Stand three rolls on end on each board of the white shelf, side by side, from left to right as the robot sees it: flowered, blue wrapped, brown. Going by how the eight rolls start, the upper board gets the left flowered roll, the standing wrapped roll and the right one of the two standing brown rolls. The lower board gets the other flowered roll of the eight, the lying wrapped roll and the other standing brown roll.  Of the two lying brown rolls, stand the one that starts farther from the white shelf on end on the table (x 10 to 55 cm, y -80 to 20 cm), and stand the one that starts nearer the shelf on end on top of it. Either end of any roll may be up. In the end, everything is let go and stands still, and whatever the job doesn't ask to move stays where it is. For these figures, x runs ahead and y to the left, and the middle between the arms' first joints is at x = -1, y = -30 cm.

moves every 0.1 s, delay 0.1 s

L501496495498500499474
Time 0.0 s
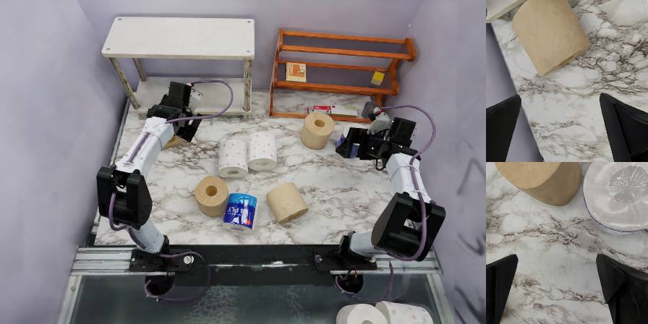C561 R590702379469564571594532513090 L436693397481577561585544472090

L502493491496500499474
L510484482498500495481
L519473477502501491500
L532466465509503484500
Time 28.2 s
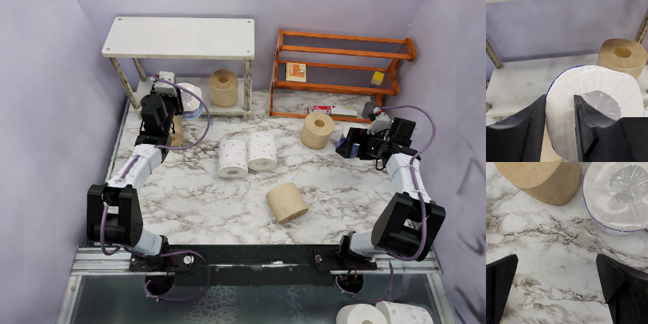C561 R590703379469564571594532513090 L439669418507507599600504493030

L496494574506499497490
L501491567509500499490
L503500546509501499490
L504507533508501499490
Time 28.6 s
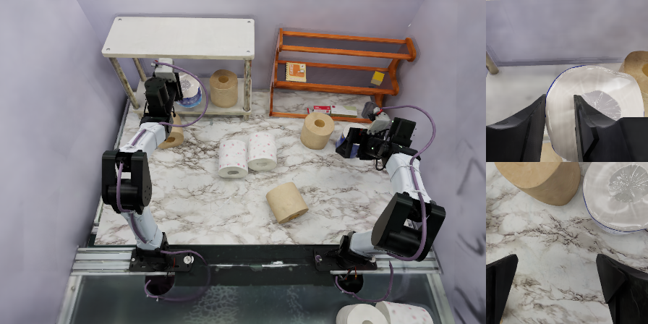C561 R590703379469564571594532513090 L436675438504509600600501496030

L503509520506501499490
L503505514506501499490
L503502510505501499490
L503504507504501499490
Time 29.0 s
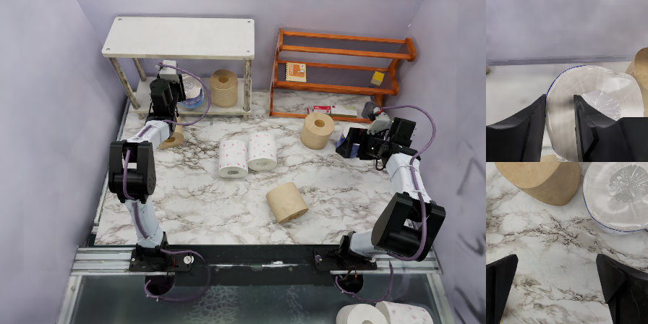C561 R590703379469564571594532513090 L436683443504509599600501496030

L502503506503501499490
L502504505
L503504504
L502503504
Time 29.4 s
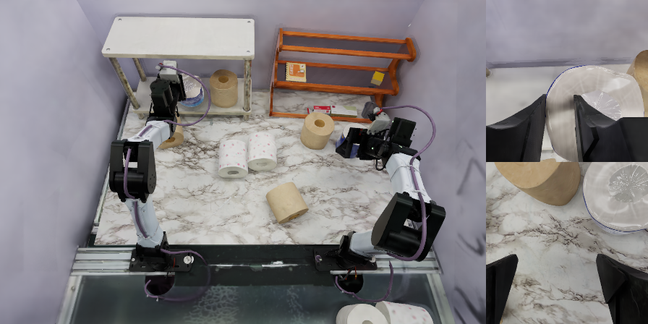C561 R590703379469564571594532513090 L436683444504508600600501496030

L502503504
L502504504
L502504503
L502502502
hold
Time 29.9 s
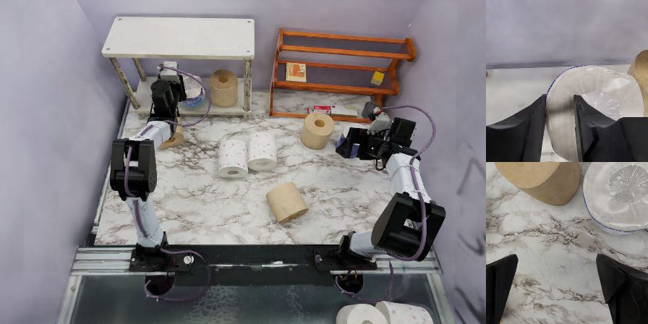C561 R590703379469564571594532513090 L437684444505507600600500495030

L501498500
hold
hold
hold
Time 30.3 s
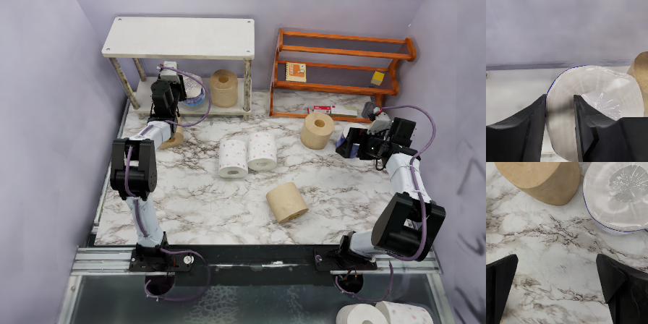C561 R590703379469564571594532513090 L437683445505506600600500495030

hold
L500501500500500501540
L500500500500500501540
L500500500500500501538
L500500500500500501505
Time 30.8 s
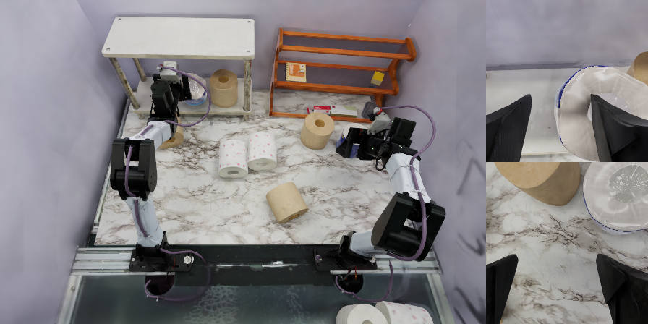C561 R590703379469564571594532513090 L437683445505506600600500495069

hold
hold
hold
hold
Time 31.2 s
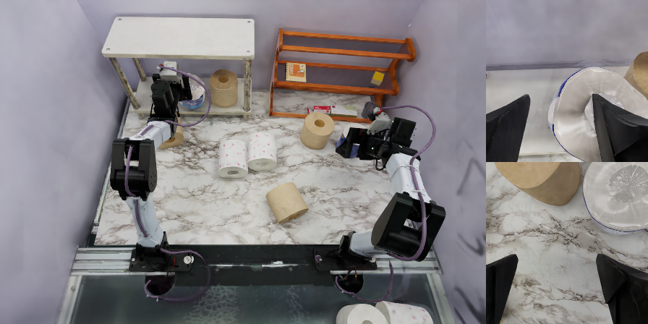C561 R590703379469564571594532513090 L437683445505505600600500495069

L500502499
L499506499497499500500
L499508499496499500500
L499507499496499500500
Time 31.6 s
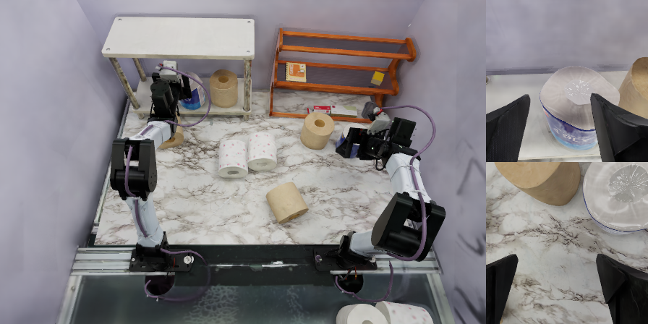C561 R590703379469564571594532513090 L437681445505503600600500495069

L500507499496500500500
L500507499497500500500
L499505499
L500503499
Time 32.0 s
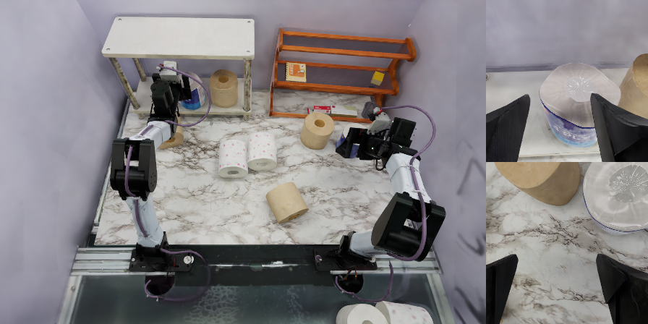C561 R590703379469564571594532513090 L437683445505505600600500495069

hold
hold
hold
hold
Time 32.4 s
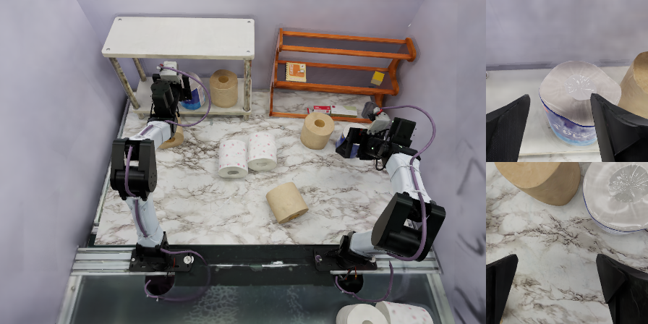C561 R590703379469564571594532513090 L437683445505506600600500495069

L499498498498500500500
L500496497496500500500
L500489494496500500500
L500477492
L500456481502501501500
L500440470505501502500
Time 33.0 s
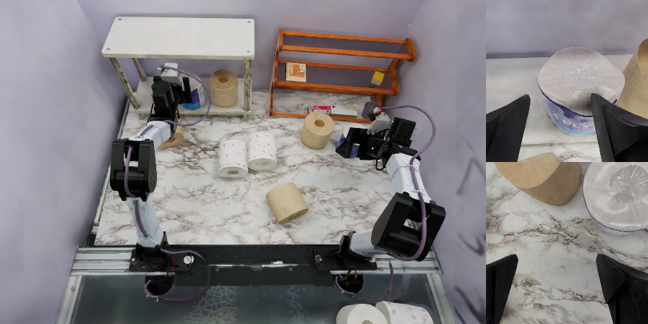C561 R590703379469564571594532513090 L437687443505514599600500495069

L506437447509505507494
L512447429510508511494
L530476423509517523495
L548494429510525532500
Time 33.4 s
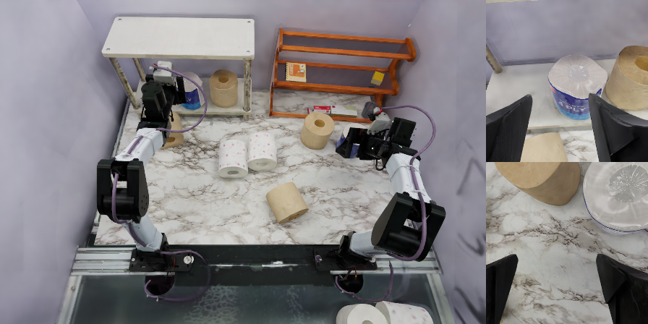C561 R590703379469564571594532513090 L436671427506508599600505493064

L566507436514533542500
L572514439518537547500
L571511440526538549500
L568505440532539548500
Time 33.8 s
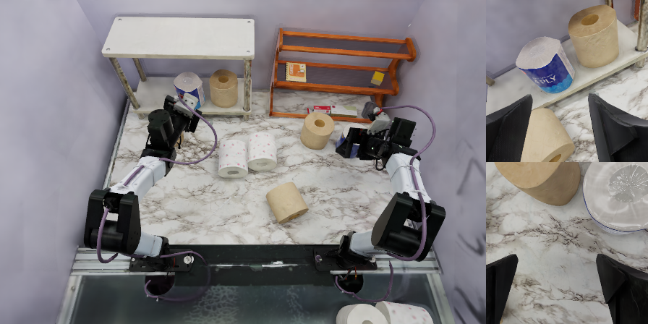C561 R590703379469564571594532513090 L454677405534509594585539466064

L565502438538538546500
L563502436542538544500
L559505434546537542500
L555508433548537540500
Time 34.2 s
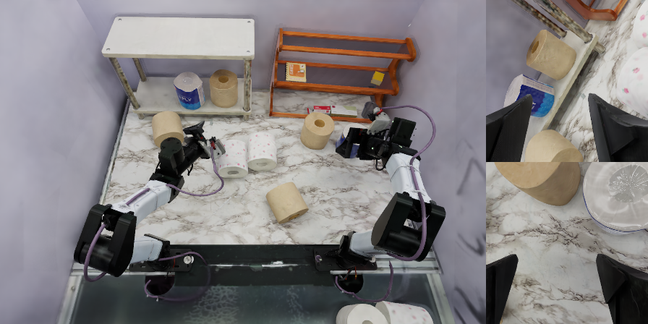C561 R590703379469564571594532513090 L472685385564508576544578456064

L548515434549535536500
L543520435549533533500
L533527445543528527500
L526533455536523522500
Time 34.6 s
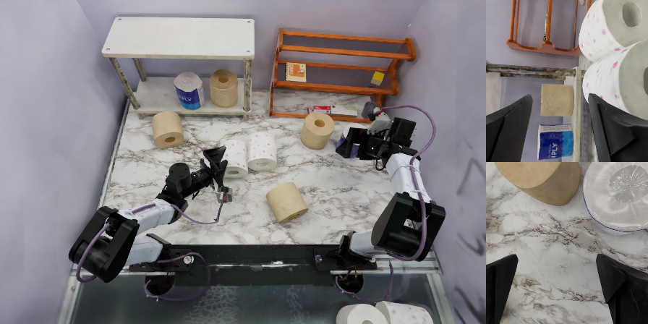C561 R590703379469564571594532513090 L486695364585510552500598481064

L515533474524516515500
L509529487516511509500
L505521497507506504500
L502519500501503502500
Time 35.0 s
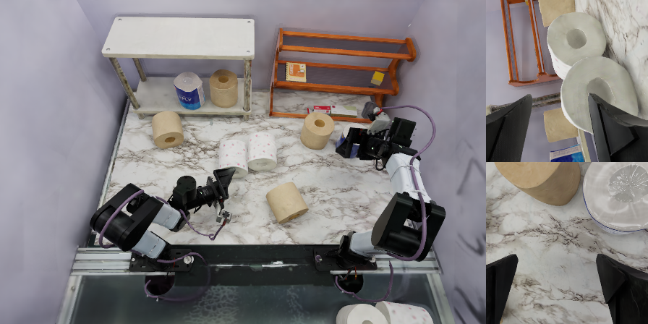C561 R590703379469564571594532513090 L490711356589520540480598498064

L501508499
hold
L501497499502501498500
L501497499
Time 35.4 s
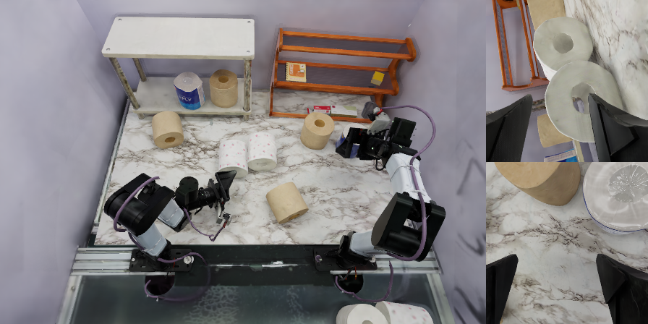C561 R590703379469564571594532513090 L490715356589522539478597497064

L500498499
L500500498
L500500498
hold
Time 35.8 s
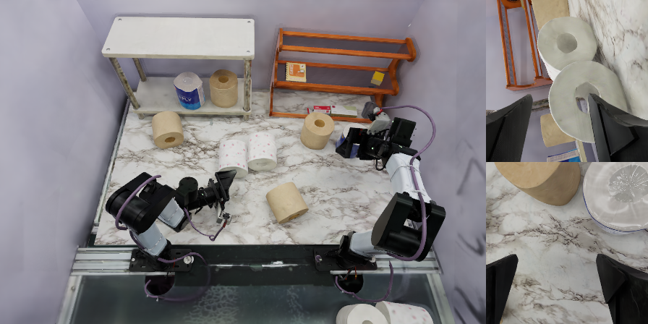C561 R590703379469564571594532513090 L490714356590519539479598499064

hold
hold
hold
hold
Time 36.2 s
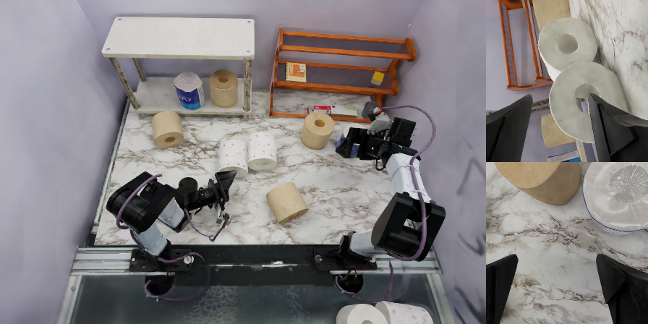C561 R590703379469564571594532513090 L490714356590519539479598499064

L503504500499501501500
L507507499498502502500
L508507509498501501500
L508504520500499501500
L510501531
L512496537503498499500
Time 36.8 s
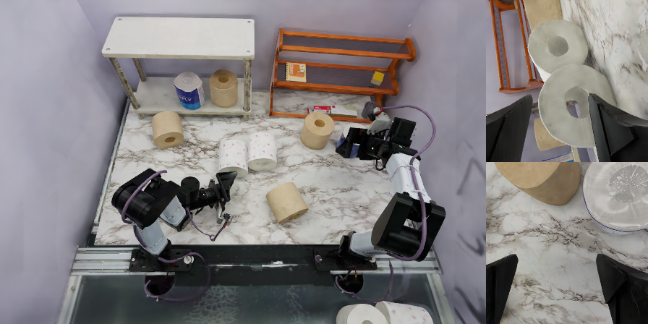C561 R590703379469564571594532513090 L491718357590522538478597497064

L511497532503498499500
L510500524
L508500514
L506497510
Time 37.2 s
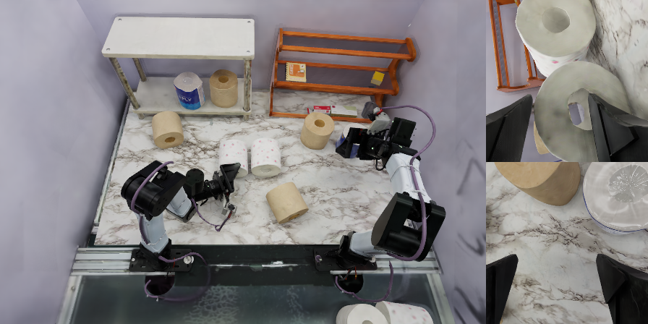C561 R590703379469564571594532513090 L494718365590521540479598498064

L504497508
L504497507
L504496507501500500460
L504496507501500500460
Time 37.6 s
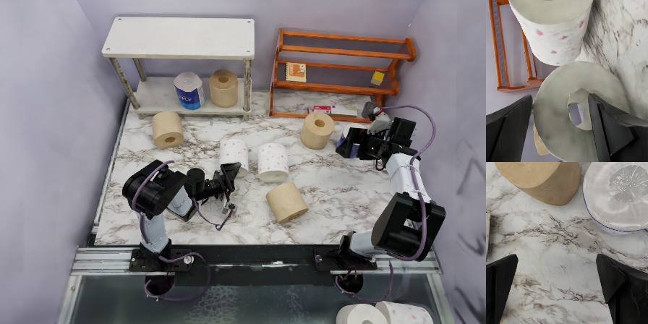C561 R590703379469564571594532513090 L494718365590520540479598498059

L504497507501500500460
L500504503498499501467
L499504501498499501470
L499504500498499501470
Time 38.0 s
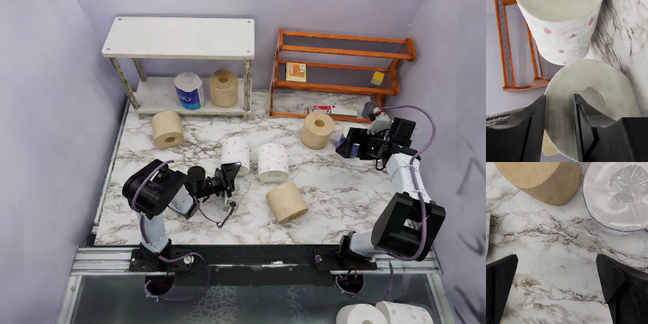C561 R590703379469564571594532513090 L495716367590518540480598501030

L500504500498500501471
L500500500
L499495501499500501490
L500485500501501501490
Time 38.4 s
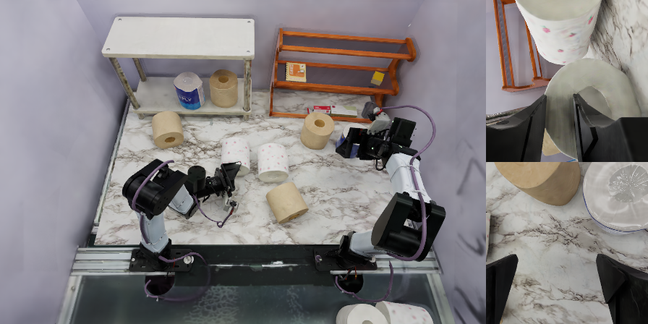C561 R590703379469564571594532513090 L495716368590519540479598501029

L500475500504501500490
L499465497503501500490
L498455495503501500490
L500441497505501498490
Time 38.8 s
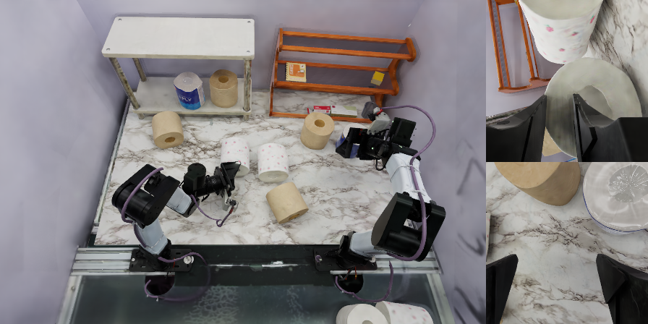C561 R590703379469564571594532513090 L495713366589524539476597496029

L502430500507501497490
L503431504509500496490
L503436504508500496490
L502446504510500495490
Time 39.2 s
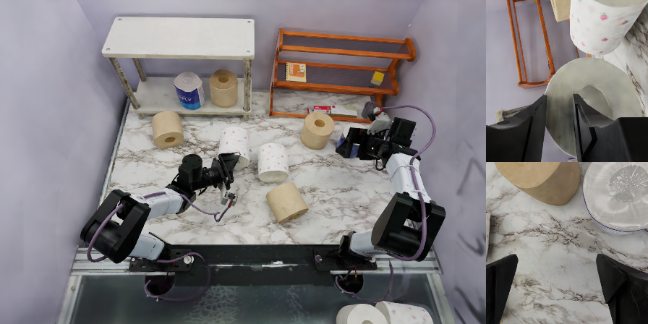C561 R590703379469564571594532513090 L495696367589520540478598500028

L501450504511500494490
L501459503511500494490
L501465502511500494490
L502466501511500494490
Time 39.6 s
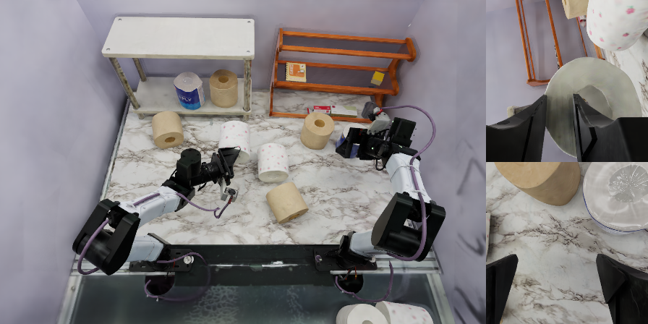C561 R590703379469564571594532513090 L495690367589520541478598501028

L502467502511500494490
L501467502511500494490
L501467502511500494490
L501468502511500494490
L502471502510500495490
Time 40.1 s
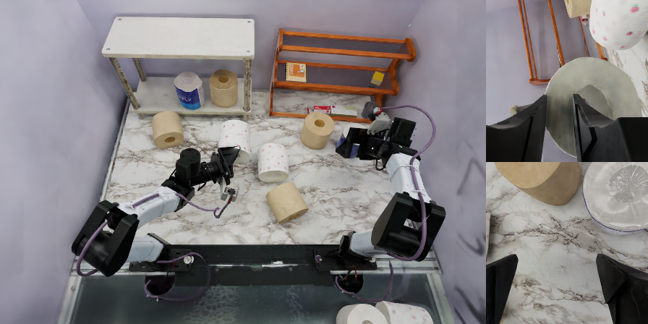C561 R590703379469564571594532513090 L495688367589518541479598502028

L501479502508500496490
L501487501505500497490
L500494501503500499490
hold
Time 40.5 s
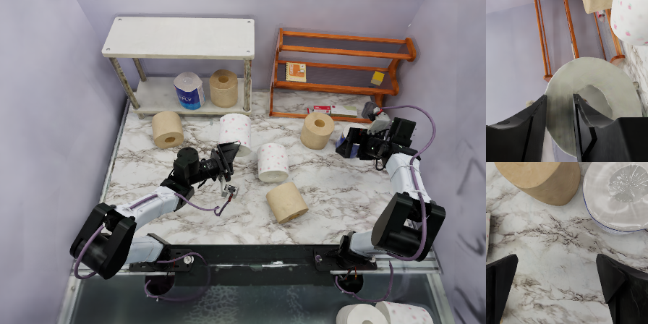C561 R590703379469564571594532513090 L495682368590511542484598510028

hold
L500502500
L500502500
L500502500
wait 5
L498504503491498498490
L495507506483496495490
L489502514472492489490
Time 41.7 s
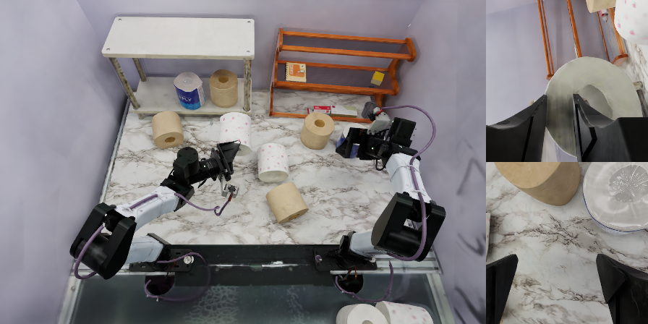C561 R590703379469564571594532513090 L495681368590511542484598509028

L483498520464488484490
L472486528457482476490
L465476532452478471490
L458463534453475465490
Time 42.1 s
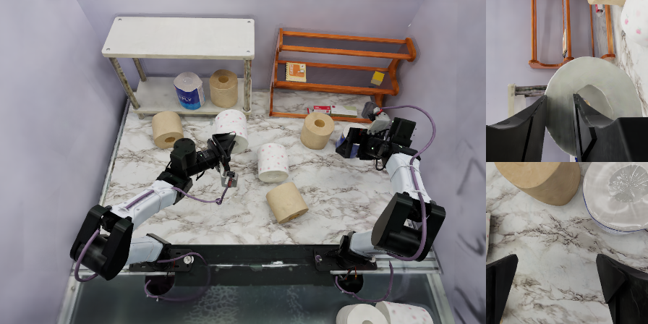C561 R590703379469564571594532513090 L491677375587510549499598482028

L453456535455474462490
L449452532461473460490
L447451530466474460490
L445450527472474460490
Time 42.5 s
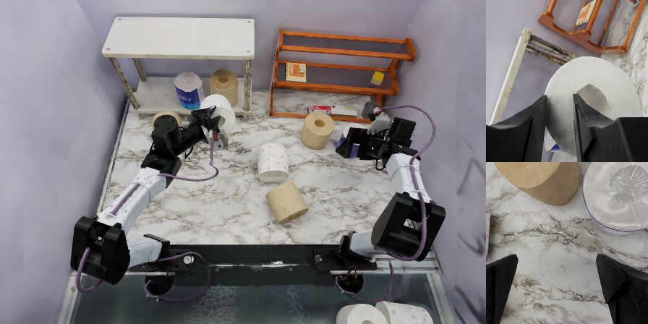C561 R590703379469564571594532513090 L477657388574501568538582457028

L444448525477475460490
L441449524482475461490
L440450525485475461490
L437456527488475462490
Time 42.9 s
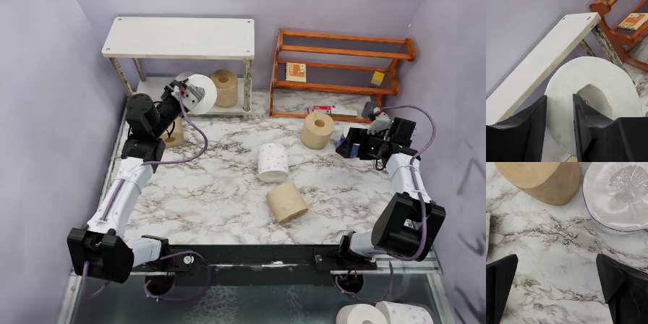C561 R590703379469564571594532513090 L457631396550487585576554464028

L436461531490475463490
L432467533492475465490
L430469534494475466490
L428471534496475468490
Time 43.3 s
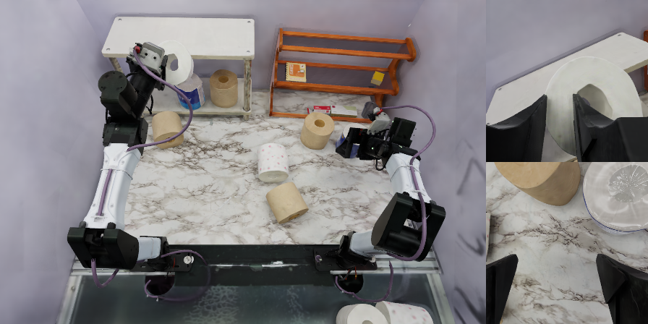C561 R590703379469564571594532513090 L441615404527478594593531481028

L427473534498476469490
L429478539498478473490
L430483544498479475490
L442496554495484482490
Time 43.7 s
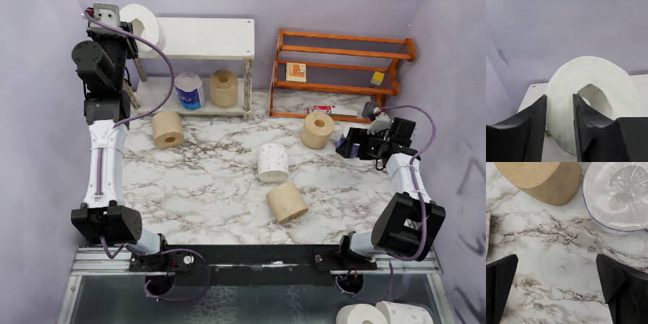C561 R590703379469564571594532513090 L419600414498471596599509504028

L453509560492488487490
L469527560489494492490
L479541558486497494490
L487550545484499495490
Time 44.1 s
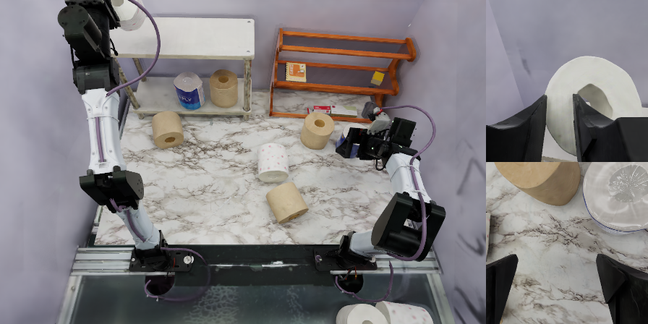C561 R590703379469564571594532513090 L406596433485472595599501516028

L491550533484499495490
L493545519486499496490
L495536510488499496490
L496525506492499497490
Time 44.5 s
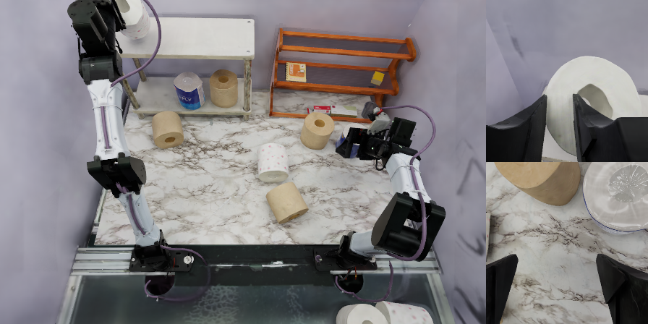C561 R590703379469564571594532513090 L405606440484484598599501516028

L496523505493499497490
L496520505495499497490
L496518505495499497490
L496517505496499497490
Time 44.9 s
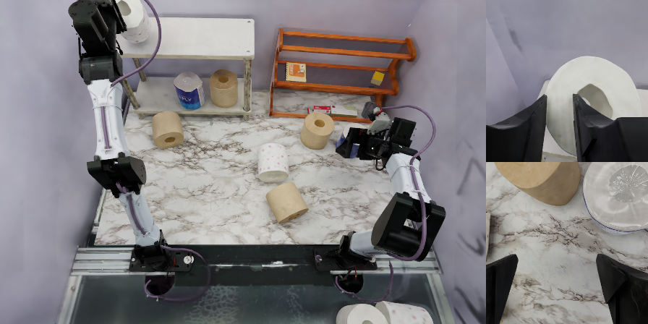C561 R590703379469564571594532513090 L405608440484486598599501516028

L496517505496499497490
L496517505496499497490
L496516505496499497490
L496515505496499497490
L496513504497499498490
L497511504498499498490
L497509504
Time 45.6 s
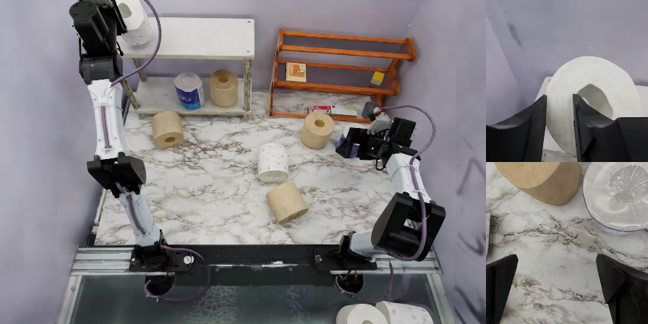C561 R590703379469564571594532513090 L404611441484489598599501517028

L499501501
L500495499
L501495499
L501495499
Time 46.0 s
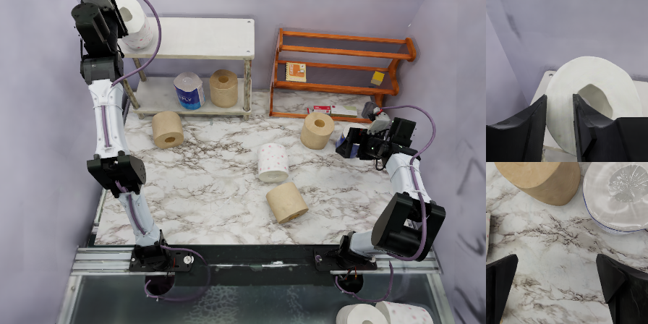C561 R590703379469564571594532513090 L404613442483492598599500517028

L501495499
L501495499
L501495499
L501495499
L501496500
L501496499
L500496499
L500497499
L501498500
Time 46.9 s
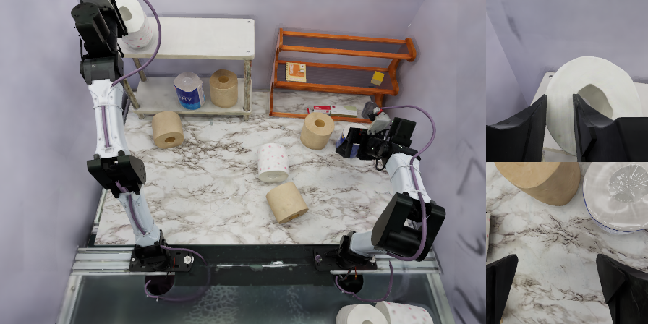C561 R590703379469564571594532513090 L404613442483490598599500517028

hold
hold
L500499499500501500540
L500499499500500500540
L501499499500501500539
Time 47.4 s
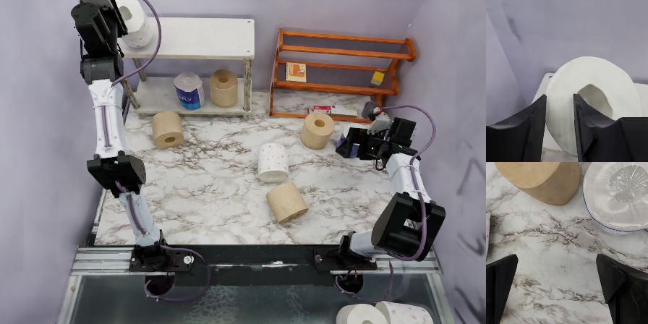C561 R590703379469564571594532513090 L404612442483490598599500517047

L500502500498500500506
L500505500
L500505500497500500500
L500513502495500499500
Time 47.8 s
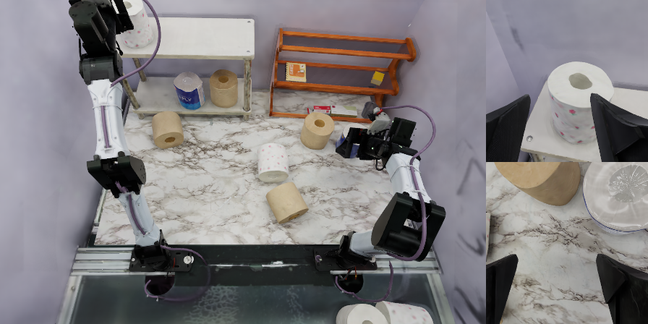C561 R590703379469564571594532513090 L404608441483486597599500517069

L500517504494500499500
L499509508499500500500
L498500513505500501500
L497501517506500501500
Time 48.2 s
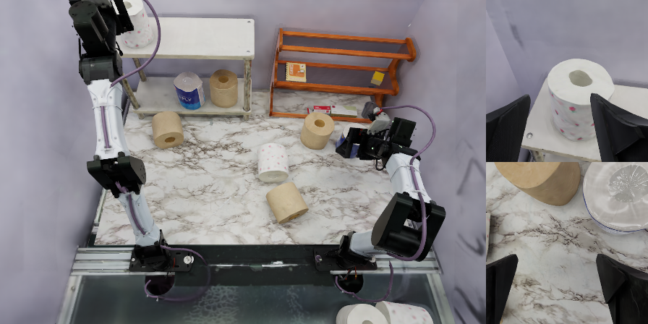C561 R590703379469564571594532513090 L404610441483488598599500517069

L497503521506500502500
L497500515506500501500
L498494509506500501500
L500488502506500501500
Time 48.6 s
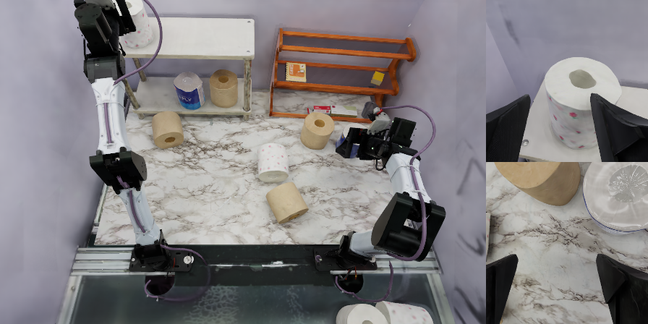C561 R590703379469564571594532513090 L403614446483488598599500517069

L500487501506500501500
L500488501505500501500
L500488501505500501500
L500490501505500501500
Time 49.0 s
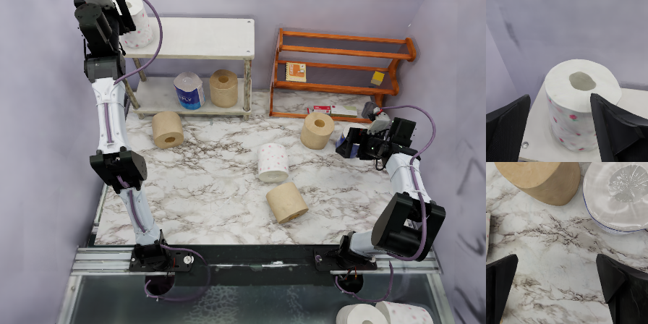C561 R590703379469564571594532513090 L403613446483486598599500517069

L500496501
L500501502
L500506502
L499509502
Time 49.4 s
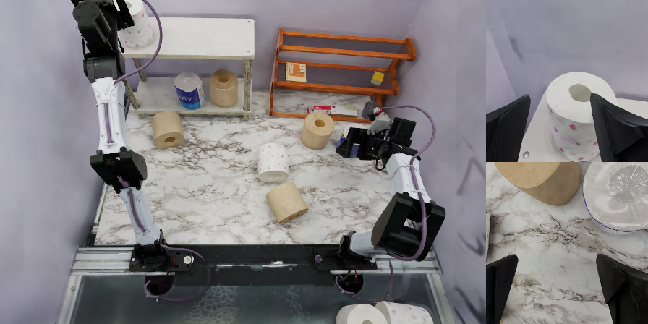C561 R590703379469564571594532513090 L403608446483480596599500517069

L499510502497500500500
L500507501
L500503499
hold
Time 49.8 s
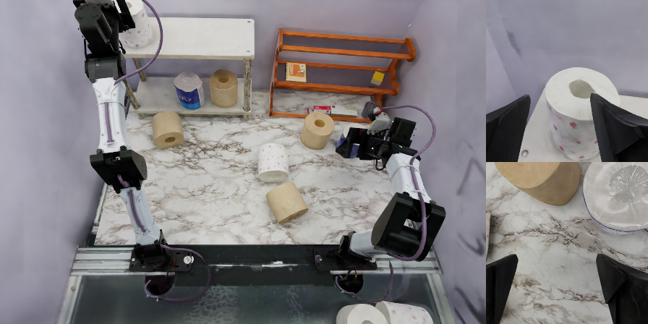C561 R590703379469564571594532513090 L403611447483482597599500517069

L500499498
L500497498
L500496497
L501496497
